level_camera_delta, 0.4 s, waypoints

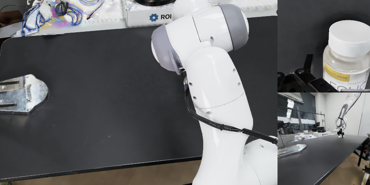R 286 1139 976, 30 95 -5, 11 2 99, 79. Camera 1156, 0 78 63, 100 0 0

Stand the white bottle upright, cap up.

R502501501501500499501
